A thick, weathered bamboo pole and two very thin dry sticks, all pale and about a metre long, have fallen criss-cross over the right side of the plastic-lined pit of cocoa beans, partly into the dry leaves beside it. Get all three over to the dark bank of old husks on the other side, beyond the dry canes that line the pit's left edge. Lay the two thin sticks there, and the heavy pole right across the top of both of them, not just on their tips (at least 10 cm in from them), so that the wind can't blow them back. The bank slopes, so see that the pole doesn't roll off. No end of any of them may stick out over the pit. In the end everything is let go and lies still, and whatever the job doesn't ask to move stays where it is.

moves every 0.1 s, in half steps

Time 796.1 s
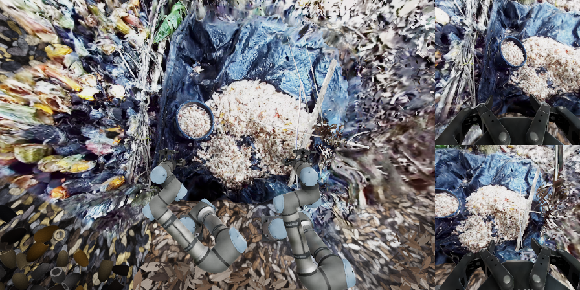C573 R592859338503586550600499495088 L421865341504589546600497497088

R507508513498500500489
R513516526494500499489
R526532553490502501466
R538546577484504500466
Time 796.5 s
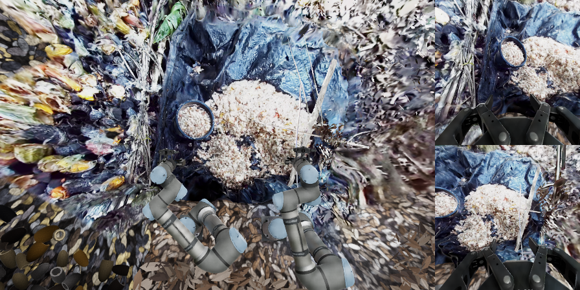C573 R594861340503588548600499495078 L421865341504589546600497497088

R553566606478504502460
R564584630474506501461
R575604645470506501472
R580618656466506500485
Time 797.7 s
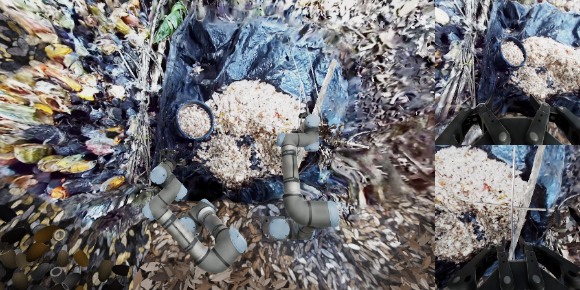C573 R618907389505600508599496488038 L421865341504589546600497497088

R550674596466506500500
R545660581470506501500
R535632564476504499500
R529608549480504500500
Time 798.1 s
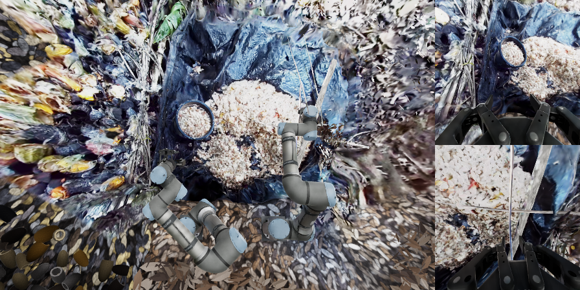C573 R623926400505600495599494486038 L421865341504589546600497497088

R519572532486502500500
R512546519492502499500
R507526511
R504512504
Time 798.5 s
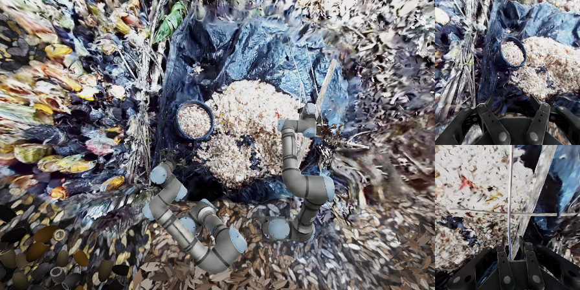C573 R625933403505599490599493485038 L421865341504589546600497497088

R502506502
R502502502
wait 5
R500520496
R501540494
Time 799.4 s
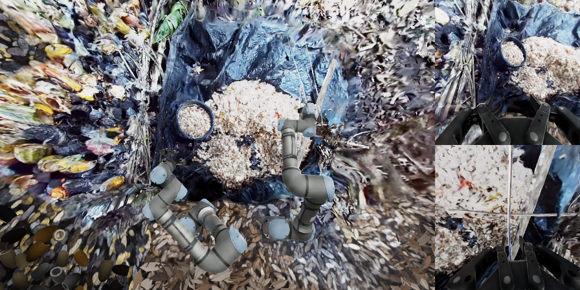C573 R625934403505599490599493485038 L421865341504589546600497497088

R502580486
R504614480498500502500
R504628478
R504634478
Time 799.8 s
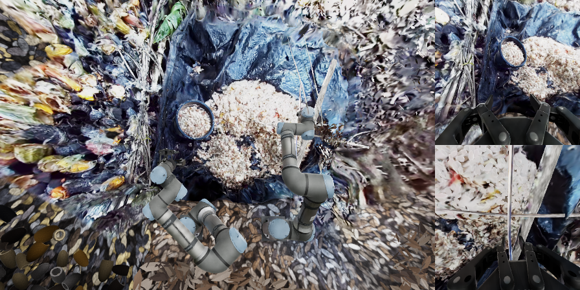C573 R626945401505599490599493485038 L421865341504589546600497497088

R502620480
R502604484
R501574488
R501550490
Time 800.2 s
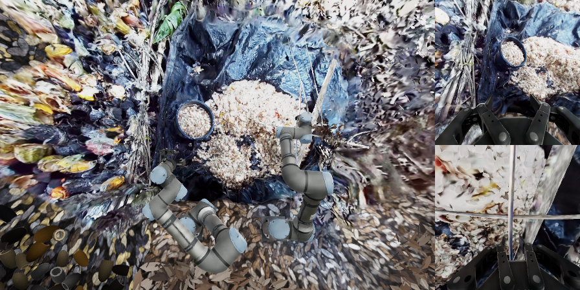C573 R626958400505599490599494485038 L421865341504589546600497497088

R501530494498500500462
R499518494498500500462
R498512496498500500462
R498508496
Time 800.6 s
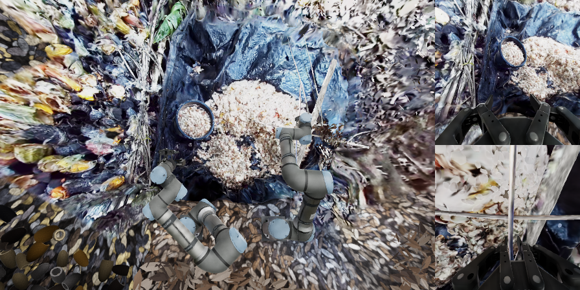C573 R626961399505599489599493485020 L421865341504589546600497497088

R498508498500500500474
R498506498500500500486
R498490498500500500486
R498474498500500500486
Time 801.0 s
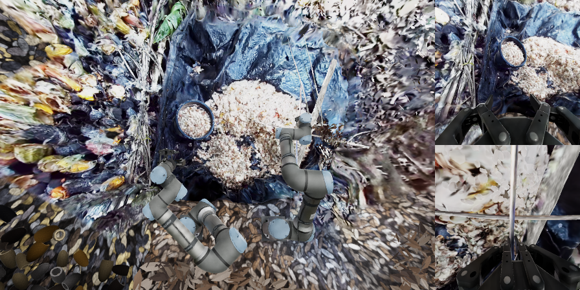C573 R626961399505599489599493485014 L421865341504589546600497497088

R498442498
R498410498
R500374500
R500348500
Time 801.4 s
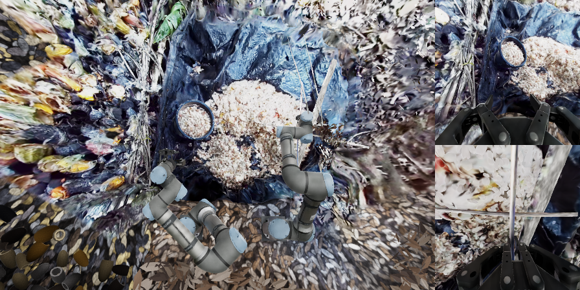C573 R626952399505599489599493485014 L421865341504589546600497497088

R500342500
R498342500
R498366500
R498388500
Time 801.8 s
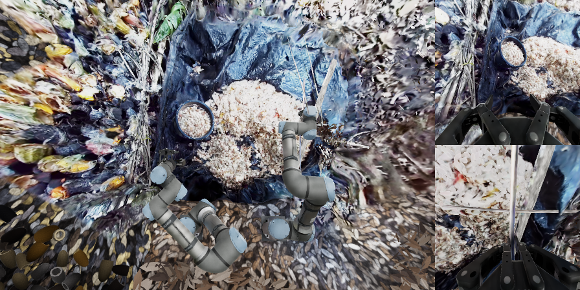C573 R626934399505599489599493485014 L421865341504589546600497497088

R498422498
R498450500
R498470500
R498484500
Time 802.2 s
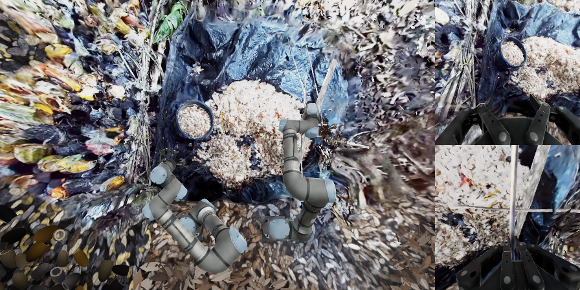C573 R626928399505599489599493485014 L421865341504589546600497497088

R498490500
R498492500
R498494500
R498496500
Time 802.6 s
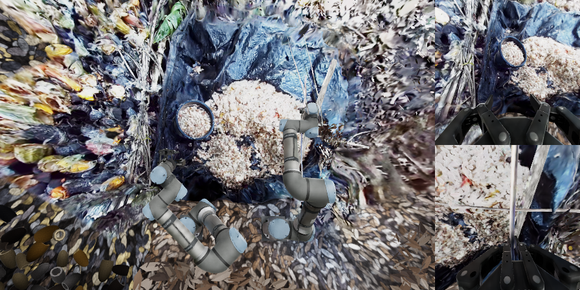C573 R626927399505599489599493485014 L421865341504589546600497497088

hold
hold
hold
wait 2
R488488499501500506490 L512500515497502494486
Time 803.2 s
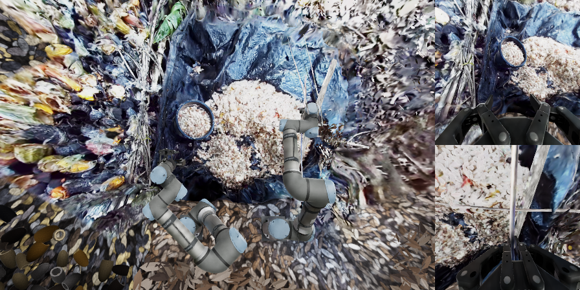C573 R626926399505599489599493485014 L421865341504589546600497497088

R476476499503500510490 L525500531495506487486
R450448499506500521490 L552498562491512475460
R428424500509500529490 L575496589486518464460
R393396500514500540490 L605494624479524451469
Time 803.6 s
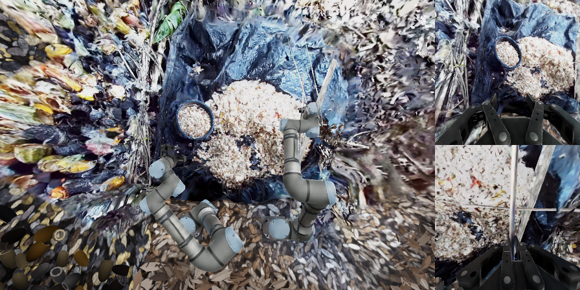C573 R621921399498600491599501485014 L426865348514589543599488492067

R367376500517500548490 L628494651474528441471
R339366498520498555490 L646494671471532434485
R319362498522498561490 L657494682470534428500
R305368499521498563490 L662494689468536426500
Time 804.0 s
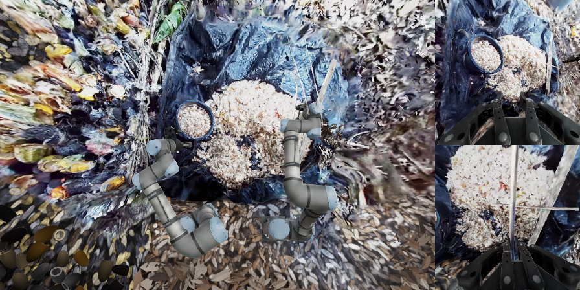C573 R606908399479598498597520486014 L440864364538587532592465484045

R295376498519496562490 L664492693468536424500
R285386497519496562490 L664492693468536424500
R281396496520496560490 L664492693468536424500
R275408496518494560490 L651494680469534430500
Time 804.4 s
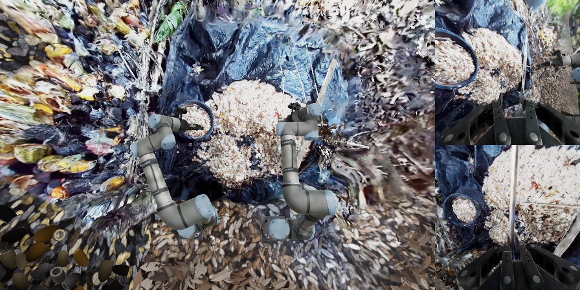C573 R577892399452587507587549490014 L462863390570571510571433477045

R271416495518494558490 L639494666473530437500
R267428495518494558490 L614496635478524447500
R265436494516492556490 L591498609482520458500
R263446492516492556490 L562500573487514472500
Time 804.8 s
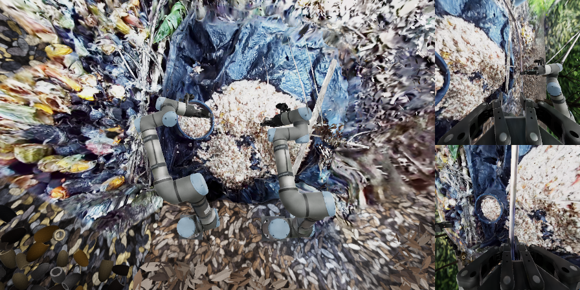C573 R549883399432573511573569497014 L476862407585552495550416478045

R263454492514492554490 L537500544492508483500
R264462490514492552490 L521500524495504491500
R266470490513490550490 L511500511
R284480490511490545490 L505500507
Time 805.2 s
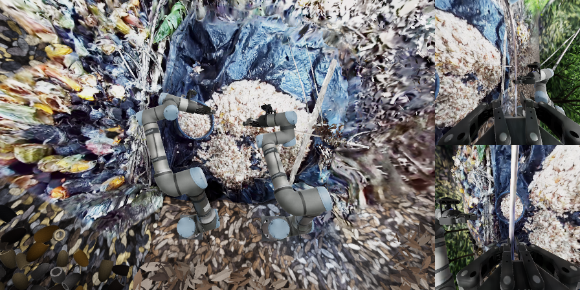C573 R524878399419557513558581503014 L480862411587548492545413479045

R304486491510492541490 L504502502
R340492491508492533490
R372496492505494527490
R414500495504496517490
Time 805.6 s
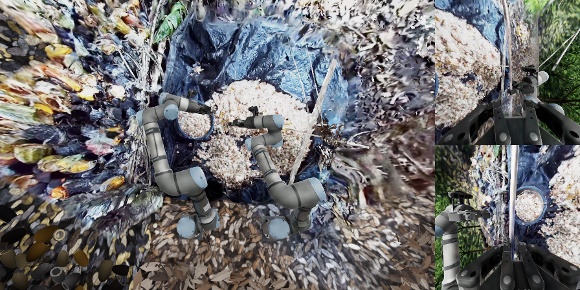C573 R502876398411543513544589508014 L480862412588547491545413479045

R448502496503498510490
R472504497
R486504498
R494504499
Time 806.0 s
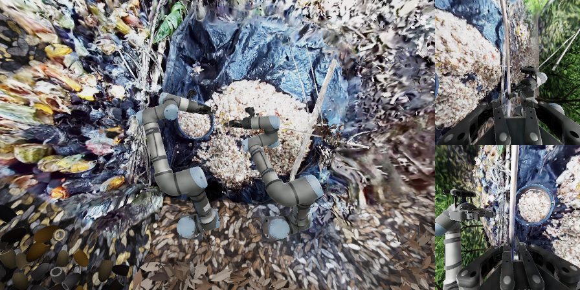C573 R495876398409539512540591510014 L480862412588547491545413479045

R498504500
R498504500
hold
hold
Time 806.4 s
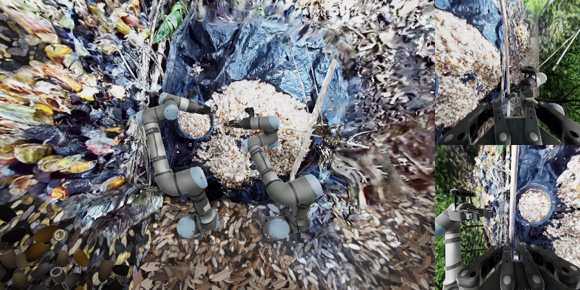C573 R495876398409538512540591510014 L480862412588547491545413479045

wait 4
L512506499
L524512499
L551526496
L573538492
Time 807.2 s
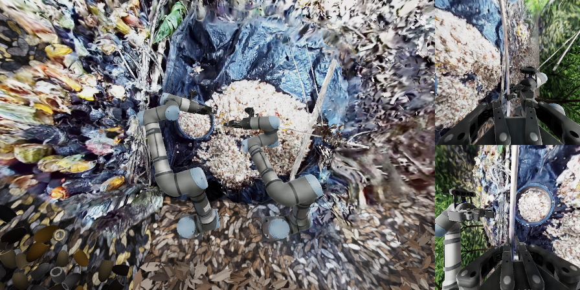C573 R495877398409539512540591510014 L483863411587548491545413479045

L587546491498500500500
L596552490
L594550490
L588548489
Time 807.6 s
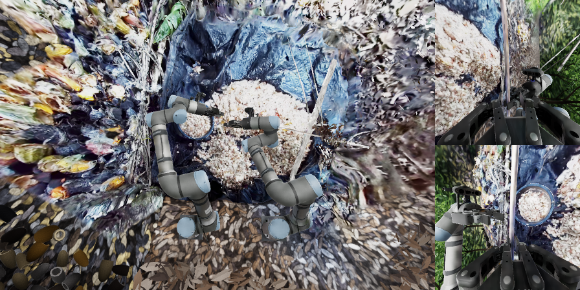C573 R495877398409539512540591510014 L493869410587548491545413480045

L578542490
L569536491
L551526494500500500460
L537518496500500500460
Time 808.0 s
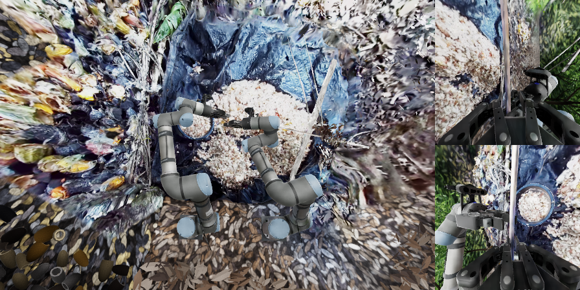C573 R495877398409539512540591510014 L501873409587548491545413480045

L523512496500500500460
L514506498
L510504499500500500470
L510502497500500500485
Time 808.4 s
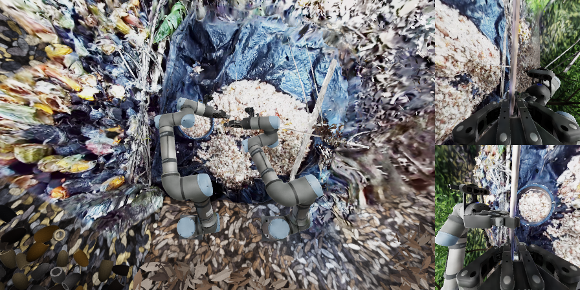C573 R495876398408538513540591510014 L503875409587548491546413480013

R500504502 L510502497500500498488
R500504502 L508502497500500498488
R500504500 L508500497498500498488
L508500497
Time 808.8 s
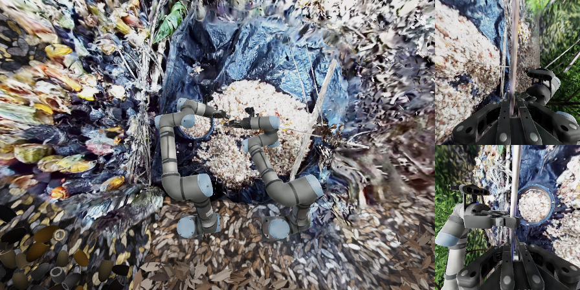C573 R495876398408538513540591510014 L503875409588547492545413480013

L506500497
L506500497
R498504502 L506500497
R498504502 L506500497
R500504502 L506500499
R500504502 L506500499
R500504502 L506500499
R500504502 L506500499
R498504500 L506502499
R500504500498500500526 L506502499
R502504500498500500526 L506502499
R504504500498500500526 L506502499
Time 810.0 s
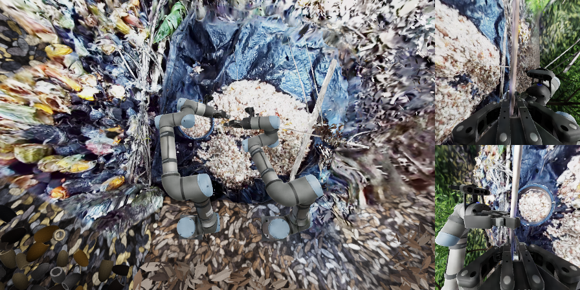C573 R495876398408538512540591510017 L503875409588547491545413481013

R504504500498500500526 L506502499
R520496498498500500521 L504502498
R537488496
R572472490 L484498496500494502490
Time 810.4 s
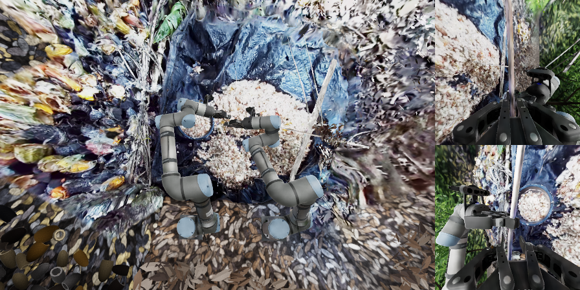C573 R496876398408538512540591509040 L504874409588547491545413481012

R602460487 L464496494500490502490
R647460484496506498500 L425486490498478504490
R681462484492510497500 L389478484497468506490
R708486489483522494500 L348470477495456508490
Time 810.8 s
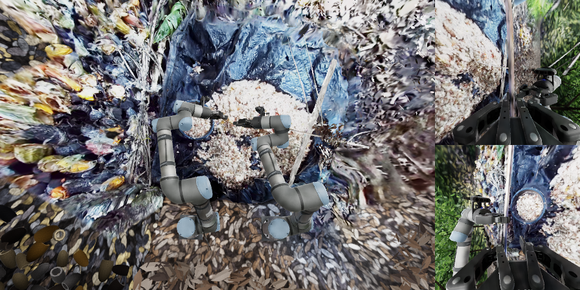C573 R513870396409539514541591508040 L497874408588548497547413485012

R724510494475530491500 L314464472495446508490
R733534499469540491500 L288462469493438509490
R737550504465544488500 L272460465493434509490
R739564506461548488500 L265462464493432509490
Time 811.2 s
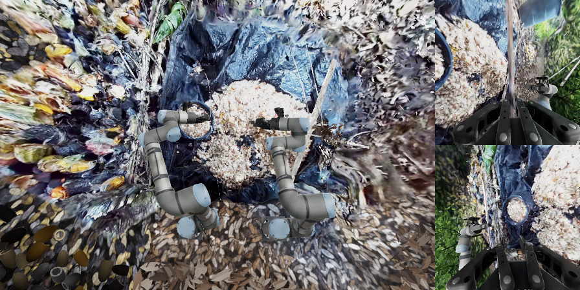C573 R537872396413544521544590494040 L476870405585551514552414498012

R739570506459550487500 L259462464491430509490
R737578506457552485500 L257466463491428507490
R737582506457554485500 L255466463489428507490
R735586506457556485500 L254470465489428507490
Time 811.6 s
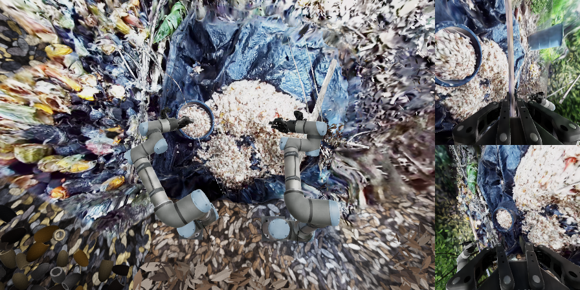C573 R566880397421553530545584470040 L448865402576555536553416516012

R735590508455558485500 L254470465489428505490
R733598507455558485500 L252474465487428505490
R731604507453560485500 L252474467488428503490
R729610507453560485500 L250478467488428503490
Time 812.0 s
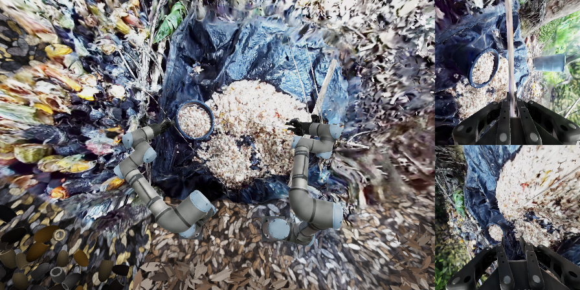C573 R597892399435565538538572442040 L414862398559559555545419538012

R725614506451562485500 L250478467488428503490
R723622504449564484500 L250482469488428501490
R719626504449564484500 L250484469488428501490
R715634503447566484500 L248484470488428499490
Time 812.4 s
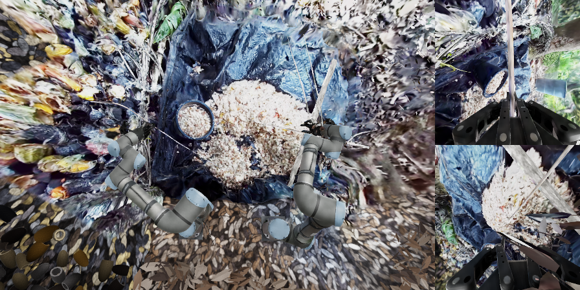C573 R624906400450577539525556421040 L385860394541562567532422554012

R711640503448568482500 L246488470488428499490
R705648502446568482500 L246490472488428497490
R699654502446570482500 L246492472488428497490
R679648501450566482500 L246494472489428495490
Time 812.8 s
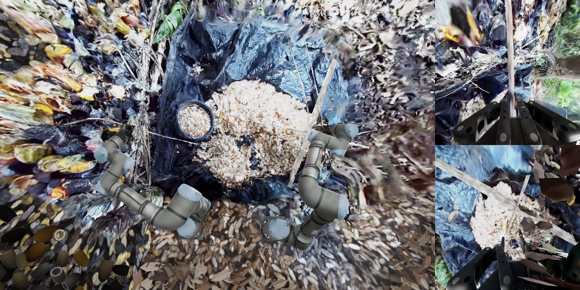C573 R649923400466588532503535407040 L355859391520566573513425564012

R661640502453562485500 L245496474489428495490
R629618500461550488500 L245500474489428495490
R601598499469540491500 L245502474491428493490
R566568499479526494500 L245504476491428493490
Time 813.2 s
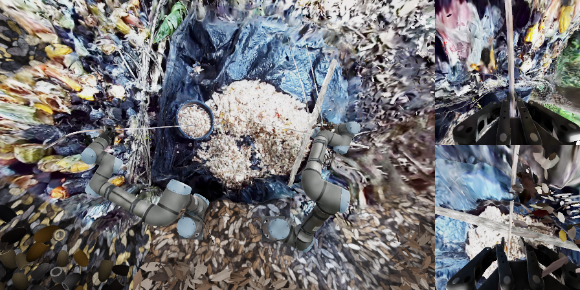C573 R665937401478595523483520403040 L324859389500569572491428569012

R540544498486516496500 L245506476493428491490
R522526498492510497500 L245510476493428491490
R510516497496504500500 L247512478493428491490
R504510498 L247514478493428491490
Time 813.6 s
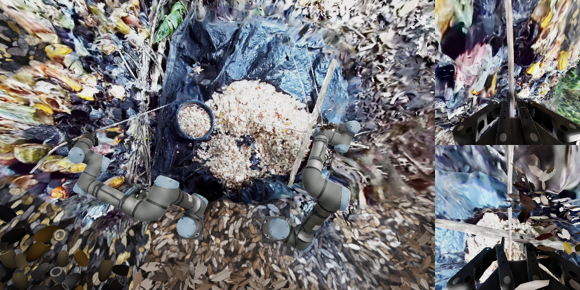C573 R669941401480596521479516404040 L294860386482572567468431565012

R502508498 L247516480495428489490
R502506498 L249518481495430489490
R500504498 L251522481497430490490
L271522481497436490490
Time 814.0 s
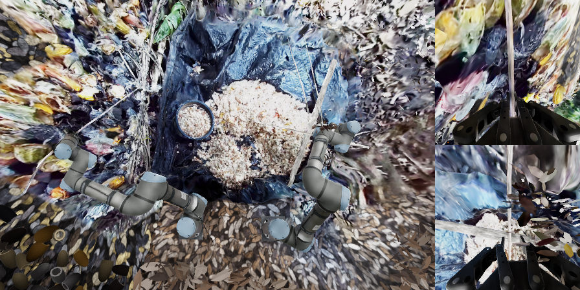C573 R669942400480596520478516404040 L264862385467574558447434554012

L291522483497440490490
L331520485499452492490
L365516487499460494490
L409512490498474496490
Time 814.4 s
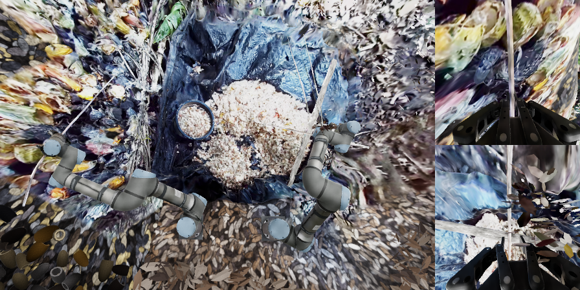C573 R669942400480596520479516404040 L242865384458576550435437542012

L443506492500484498490
L469504493500490498490
L483502494
L490500495
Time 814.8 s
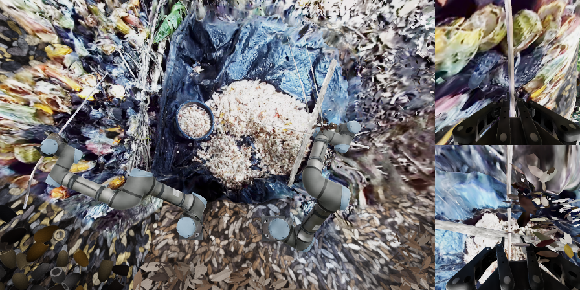C573 R669942400480596520479515404040 L237865383457577547432438538012

L494500495
L496500496
L498500496
hold
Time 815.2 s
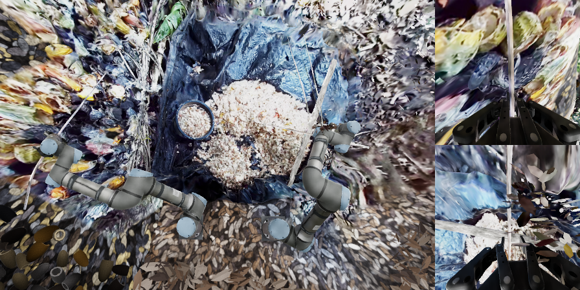C573 R669942400480596520479516404040 L237865383456577547431438538012

hold
hold
hold
hold
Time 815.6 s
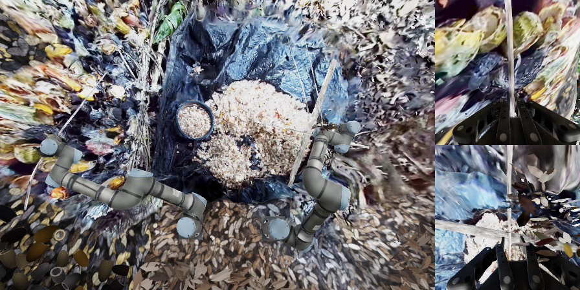C573 R669942400480596520479516404040 L237866382456577547431438538012

L502494502
L502494502
L500496502
hold
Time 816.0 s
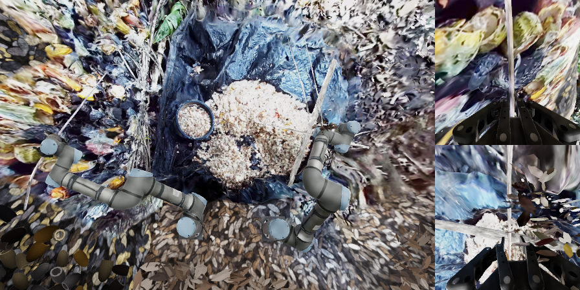C573 R669941400480596520479516404040 L237865382456577547431438538012

R495520506 L497514506
R493538509 L493534509
R484576516 L488558515
R478612520 L484580518
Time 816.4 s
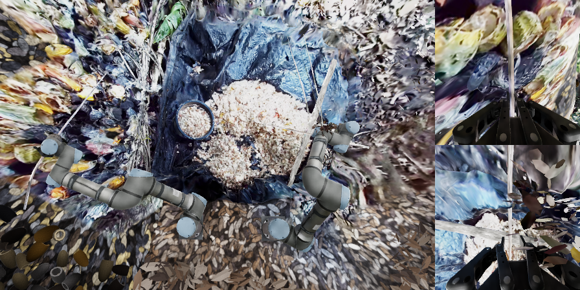C573 R668945401480596521479516404040 L236867383456576547432437538012

R475626523 L484584518
R473630523 L484580516
R476616519 L486574517
R478602518 L486568515
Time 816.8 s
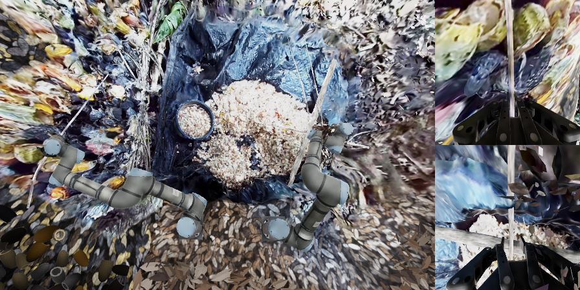C573 R666959404480596520479516404040 L234876385456576547432437538012

R485574510 L489558513
R489552507 L491548511
R494534503498500500460 L493540509
R496522502498500500460 L493534507
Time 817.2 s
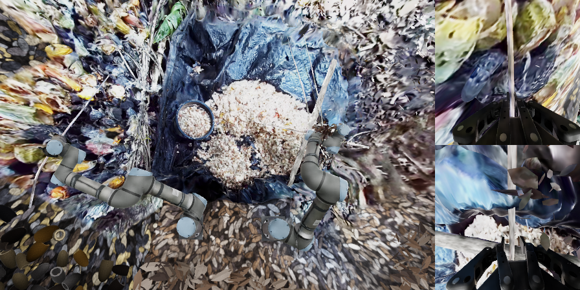C573 R664966406480596520479516404040 L233880387456576547432437538012

R498516500498500500460 L493532505
R498512500 L493530505
R498510500498500500471 L496526504
R498508500500500500486 L498522504
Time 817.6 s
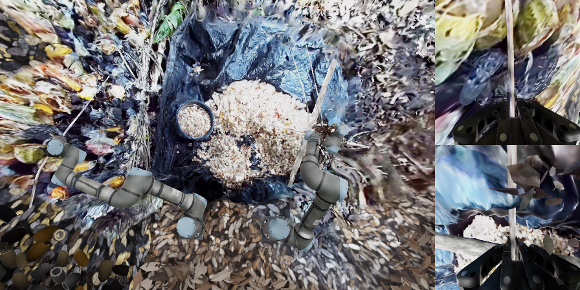C573 R664967406480596520479516404014 L233882387456576547432437538012

R498492500500500500486 L500518502498500500514
R498476500500500500486 L500514500498500500513
R498444498 L500512500498500500513
R498414498 L500508498500500500513
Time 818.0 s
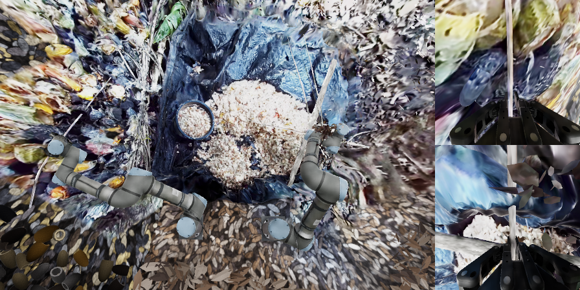C573 R664966406480596520479515404014 L233883387456576547432437538019

R500374500 L502504498500500500505
R500348500
R500342500 L509486491
R500342500 L516468484
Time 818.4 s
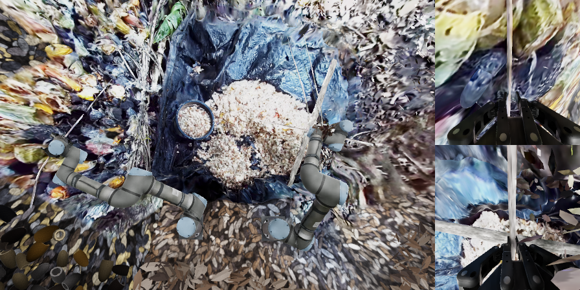C573 R664952406480596520479515404014 L233885387456577547432438538024

R500364500 L530442469
R500386500 L541424456
R500420500 L559400436
R500448500 L577382424
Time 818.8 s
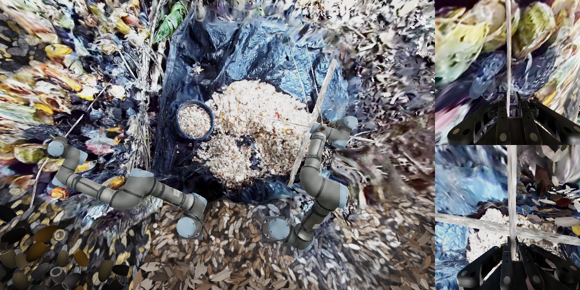C573 R664936406480596520479515404014 L237877383456577547432438538024

R500470500 L590366411
R500482498 L599356404
R500490498 L597364408
R500496500 L590372413
